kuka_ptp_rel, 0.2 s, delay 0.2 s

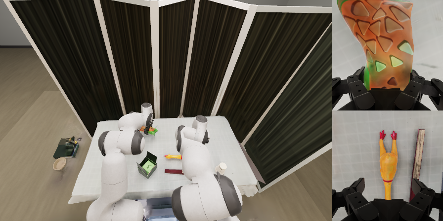R joints -60 -29 69 -143 34 127 29, 438 -178 201, 0 0 -100, -100 0 0, 85. L joints -1 35 -6 -100 4 135 -124, 660 179 81, 0 -1 -100, 94 -34 0, 72. Camera -107 33 1150, 70 0 -72, 2 -100 3

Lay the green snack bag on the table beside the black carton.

R: GRIP(85.0)
L: PTP_REL {A1 1.42, A2 -3.44, A3 0.06, A4 -5.69, A5 -0.37, A6 2.18, A7 1.47}
